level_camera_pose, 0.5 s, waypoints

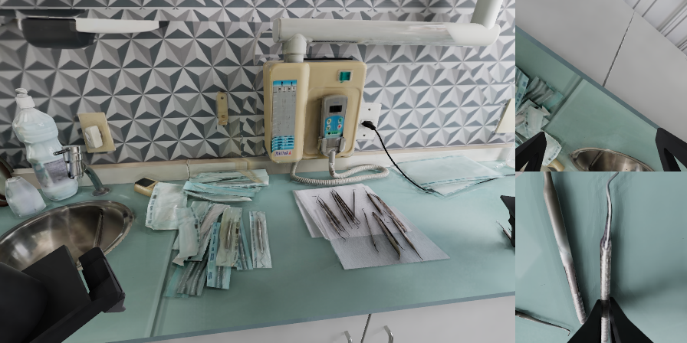R 548 380 415, 6 99 11, -94 2 33, 6. L -191 270 157, 5 93 36, -73 28 -62, 89. Base. Camera 394, 0 45 89, 100 1 0
R637595354506599511406502533006 L452567289505593536427528438089 B500500500

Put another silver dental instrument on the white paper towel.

R635590353505599512406501533000
